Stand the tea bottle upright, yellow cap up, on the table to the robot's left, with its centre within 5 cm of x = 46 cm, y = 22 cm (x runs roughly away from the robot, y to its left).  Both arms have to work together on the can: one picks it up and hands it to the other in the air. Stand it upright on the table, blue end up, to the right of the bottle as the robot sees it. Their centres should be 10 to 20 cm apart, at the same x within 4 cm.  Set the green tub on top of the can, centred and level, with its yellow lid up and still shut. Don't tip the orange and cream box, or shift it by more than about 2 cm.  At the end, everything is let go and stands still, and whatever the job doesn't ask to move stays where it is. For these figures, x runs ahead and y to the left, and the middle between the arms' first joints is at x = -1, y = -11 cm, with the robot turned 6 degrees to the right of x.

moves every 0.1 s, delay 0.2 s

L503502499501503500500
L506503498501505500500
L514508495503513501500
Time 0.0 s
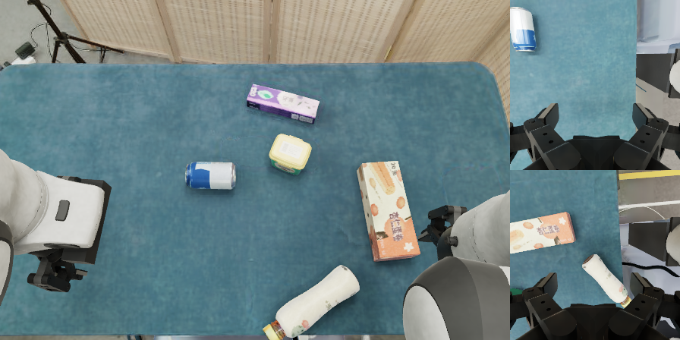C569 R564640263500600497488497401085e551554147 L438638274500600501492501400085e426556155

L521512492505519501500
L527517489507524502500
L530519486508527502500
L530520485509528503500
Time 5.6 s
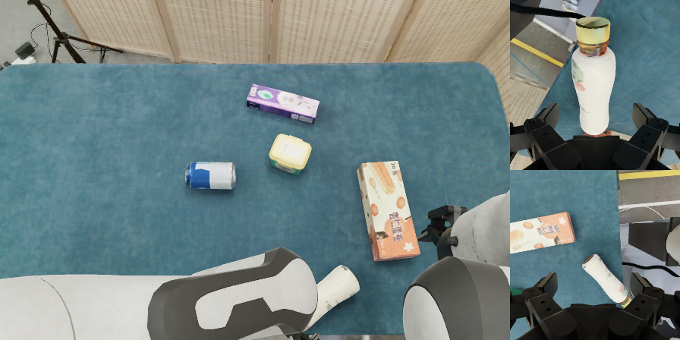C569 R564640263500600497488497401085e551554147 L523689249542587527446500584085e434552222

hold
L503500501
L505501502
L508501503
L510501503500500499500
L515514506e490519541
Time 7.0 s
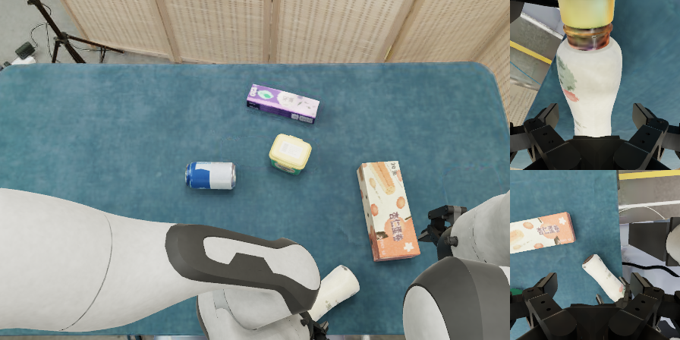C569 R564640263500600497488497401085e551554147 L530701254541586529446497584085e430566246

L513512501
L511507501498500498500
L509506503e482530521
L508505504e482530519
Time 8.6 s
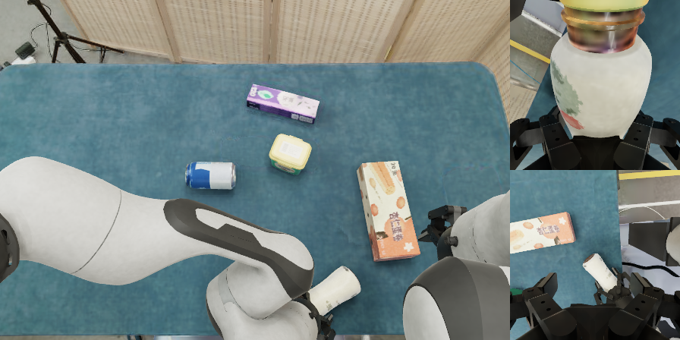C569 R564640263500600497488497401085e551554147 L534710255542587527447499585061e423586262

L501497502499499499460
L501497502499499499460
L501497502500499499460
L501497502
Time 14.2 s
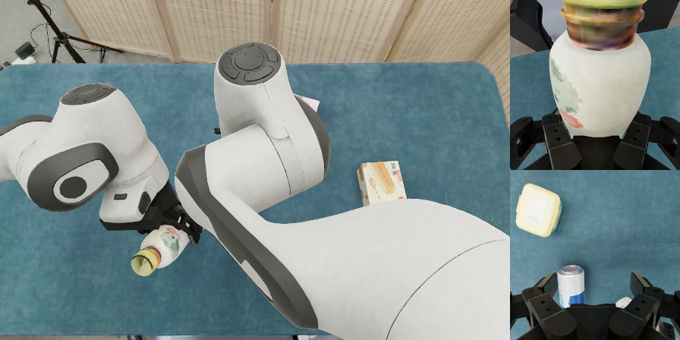C569 R498666312500600499496499400085e545554214 L463678282523588457404527503055e370584226

R467527530501500499500 L472495508482491499490
R467535529 L469495511480490499490
R468541528 L467496512480489499490
R472543525 L471496512480490499490
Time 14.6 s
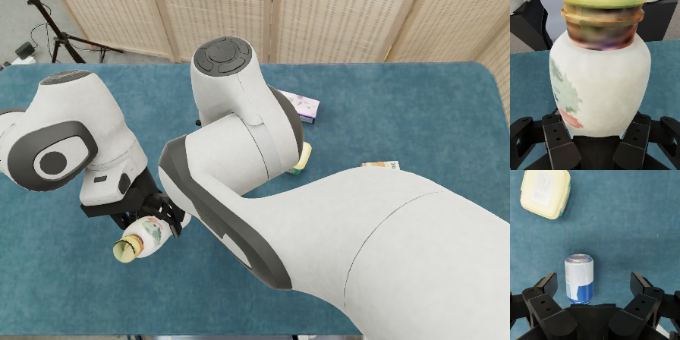C569 R490671318499600499497499400085e543559223 L454677285525583450403525492055e369585226

R479538522 L469496513479489500490
R484532520 L467495514478488500490
R489523516 L474495512480490500490
R493514513 L472494513479488501490
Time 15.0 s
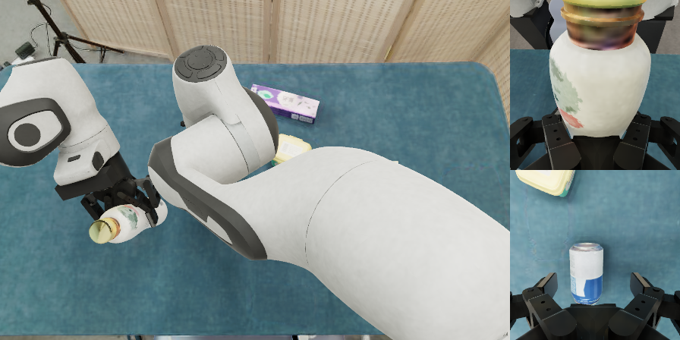C569 R483681323499600499498499400085e539566232 L442677289530575441405520478055e369587228

R496509509 L470494513478488501490
R497505507 L476495511480489500490
R498505506 L473498513480489500490
R499505505 L471501514479488500490
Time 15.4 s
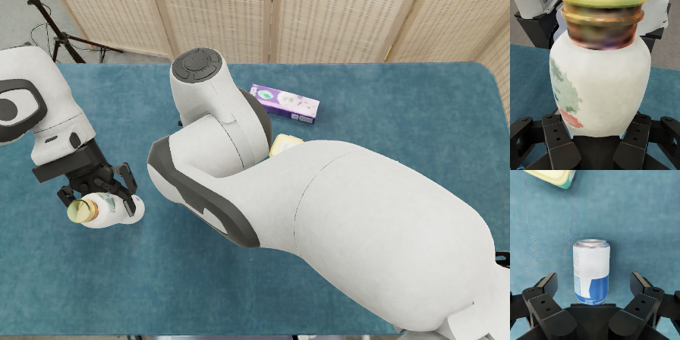C569 R481685325499600499497499400085e538569235 L431677293534567434407513465055e370589232

R499506504 L476502512481490499490
R499506504 L480509511484492498490
R499504503 L485514509487494497490
R499502502 L489516507488495497490
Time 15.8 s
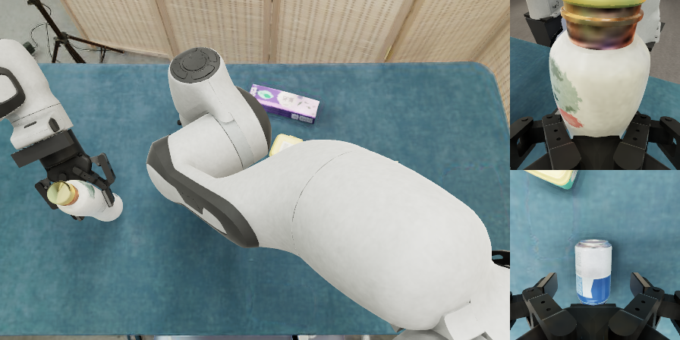C569 R481685326500600500497500400085e538570235 L420677297538560430410504456055e371593236

L492516505489496497490
L493514504490497497490
L496511502491498497490
L497509501492499498490
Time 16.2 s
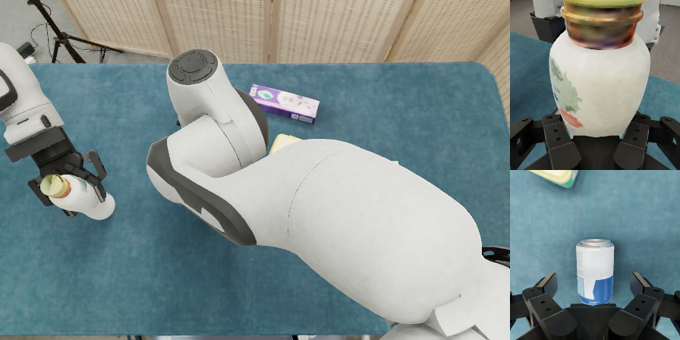C569 R480686327500600500496500400085e537571236 L415681300541557429413502451055e371598240

L497509499493500498490
L497510499493500498490e500521510
L496511498493501498490e499521510
L495512498493501498490
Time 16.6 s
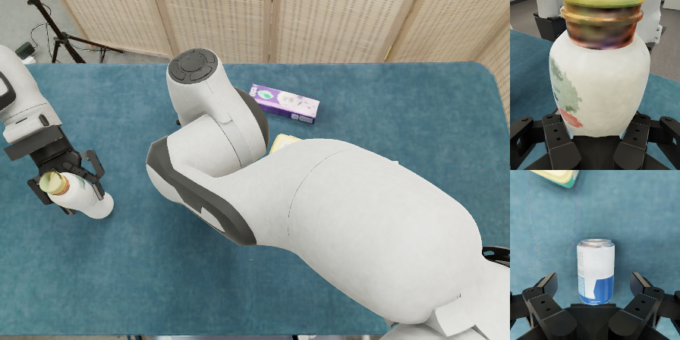C569 R480686327500600500496500400085e537571236 L413683301543555429414502450055e371601241

L497511497493500498490
L500509497494500498490
L501506496494501499490
L502505495494501499490
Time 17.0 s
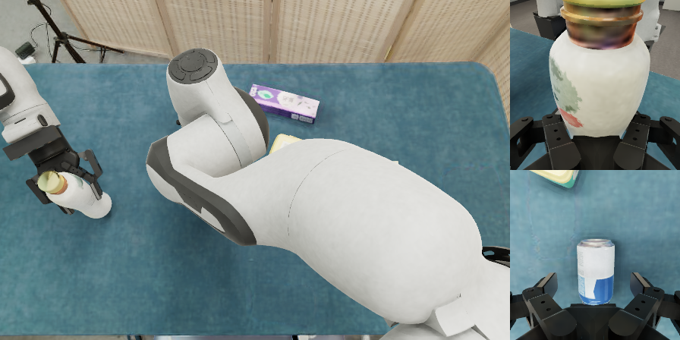C569 R480686327500600500496500400085e537571236 L412685302544554428414502449055e370603242

L502504495494501499490
L502504495494501499490
L502504496495501499490
L502504498496500499490
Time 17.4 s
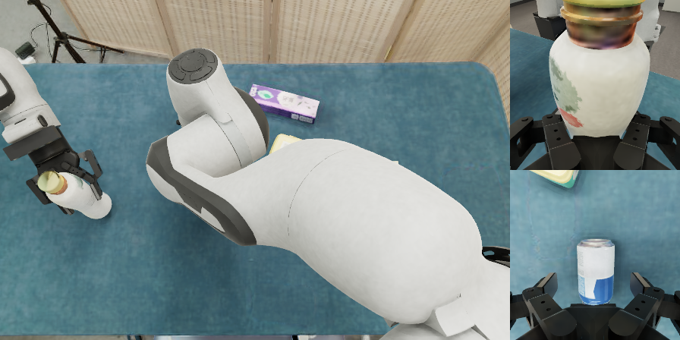C569 R480686327500600500496500400085e537571236 L411685302544553427414502449055e370604242

L502502499
hold
hold
L499497500
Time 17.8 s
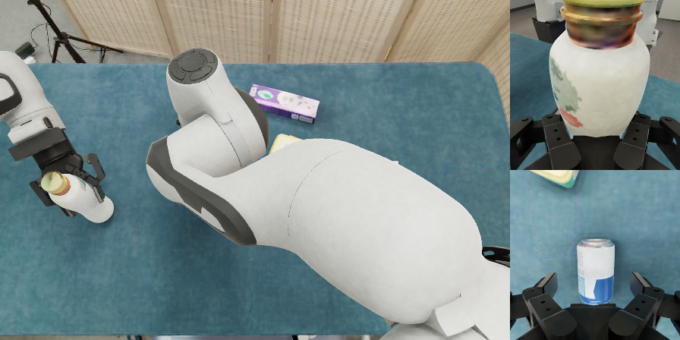C569 R480686327500600500496500400085e537571236 L412687301543550425413500450055e371606244

L499497500
L500498499
L501498499
L501498499
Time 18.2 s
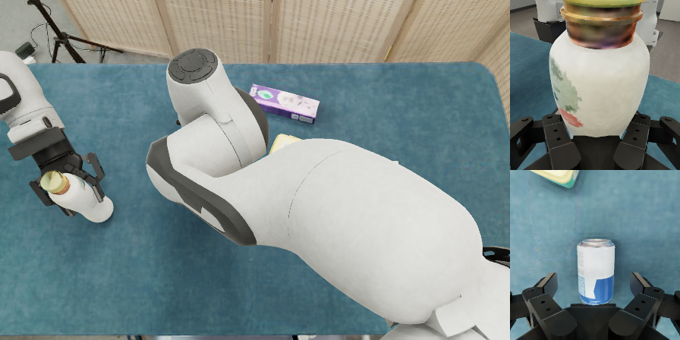C569 R480686327500600500496500400085e537570236 L412687301544550425414500450055e371607244

L501498499
L501498499
L501498499
L501498499
L501498498
L501498498
L501499498
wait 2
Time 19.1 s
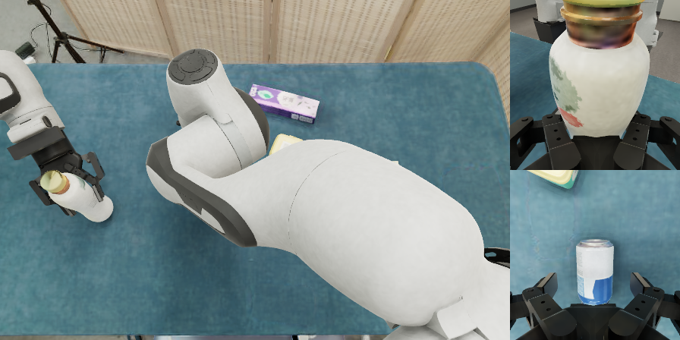C569 R480686327500600500497500400085e537570236 L412686301544550425414500450055e371606244

hold
hold
hold
hold
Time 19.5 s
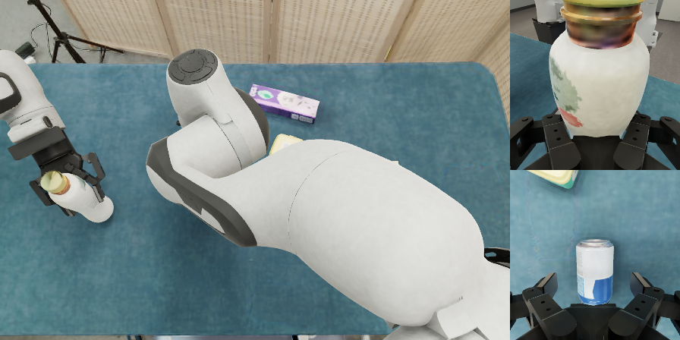C569 R480686327500600500497500400085e537570236 L412686301543550425413500450055e371606244

R500515500 L499504500
R500530499 L499508500499500501490
R500545499 L500511501498500501490
R499542501 L500511501
R499547503 L501513502
R497549505 L502515503
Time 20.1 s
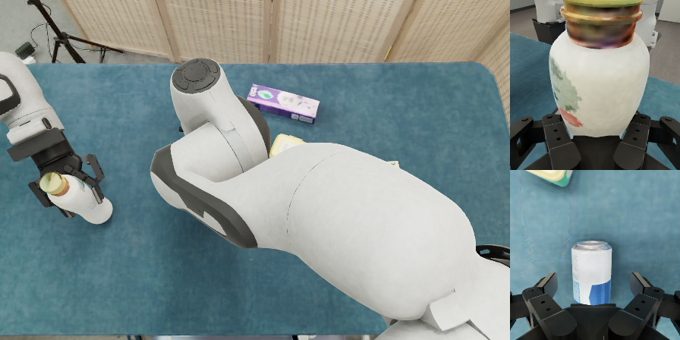C569 R481691325500600499497499400085e537572237 L412687300544549425414500450055e371606244

R497541506 L503515504
R496535506 L503515505
R496529507 L503514506
R496519508 L503513506
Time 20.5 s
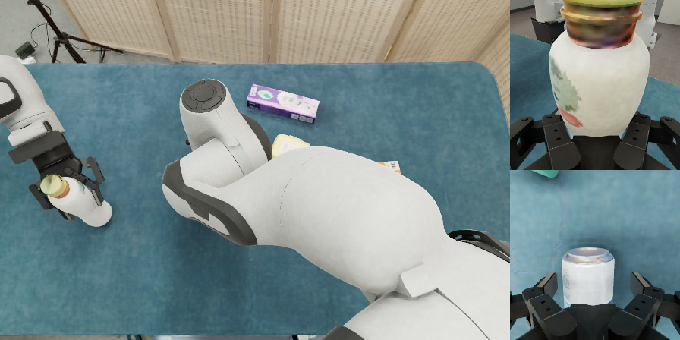C569 R481703324500600499497499400085e536576241 L411688299543548424414498450055e371607244

R496512508 L503512507
R496508509 L502511507
R496506509 L502511507
R496506509501500499460 L502511507500500501530
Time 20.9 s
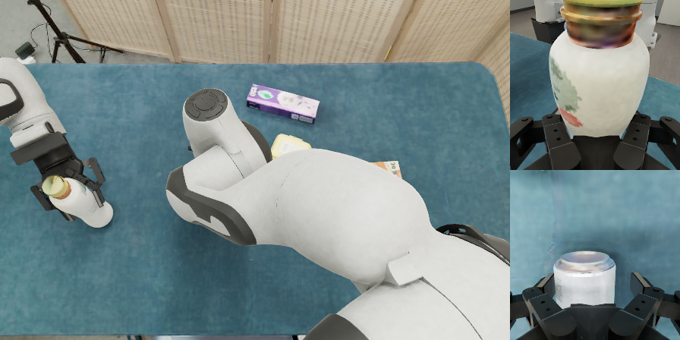C569 R481707324499600498497498400085e535578243 L411689299544548424414498450055e371607244

R496506509501500499460 L502510506500500501530
R496506508501501499460 L500508505500501501530
R497506505501501499460 L499506504500500501523
R498505502500500500460 L498506502500500501515
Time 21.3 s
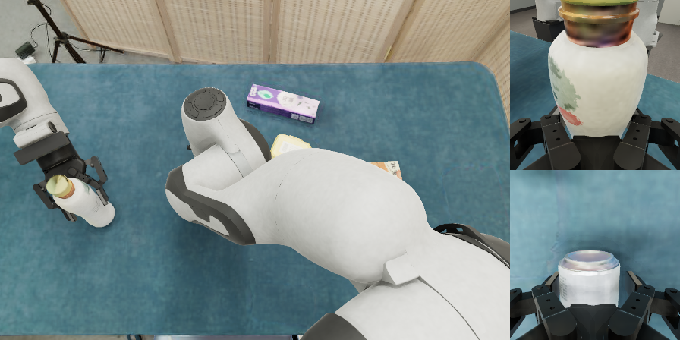C569 R481707325500600500497500400068e535579243 L412690300544548424414499449066e371608245

R499505500500500500460 L497505500499500500507
R500505500499500500460 L497503498
R500505500499500500460 L498501498
R500505500 L499499498
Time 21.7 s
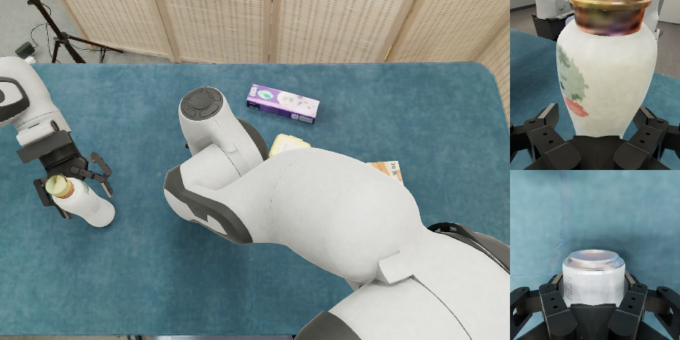C569 R480708326500600500497500400061e534580243 L412692301544549424414498449085e372609246

R500505499 L499498498
R500505499 L500497499
R500505499 L500498499
R500505499 L500498500
